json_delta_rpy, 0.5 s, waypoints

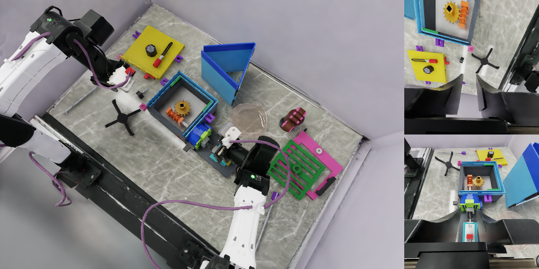R 355 -82 163, 8 95 -30, 100 -8 1, 41. L 315 267 222, 7 -43 -90, -99 -13 -1, 34. Camera 201 -149 883, 20 15 -97, 58 -81 0

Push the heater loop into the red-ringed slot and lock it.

{"right": {"position": {"x": 4.2, "y": -11.1, "z": -3.6}, "rotation": {"roll": -1.2, "pitch": 1.0, "yaw": -1.8}, "grip": 0.81}, "left": {"position": {"x": 7.1, "y": 2.3, "z": -4.5}, "rotation": {"roll": -1.0, "pitch": -1.3, "yaw": 3.5}, "grip": 0.77}}
